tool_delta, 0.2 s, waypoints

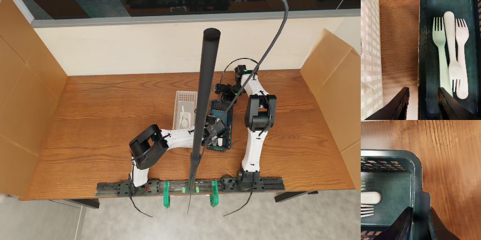R 228 891 657, -41 91 11, 18 -4 98, 17. L 130 896 450, 15 82 55, 98 -5 -18, 32. Camera 985, -1 86 51, 100 1 0

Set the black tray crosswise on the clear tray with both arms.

R500500500500500500495 L500500500500500500494
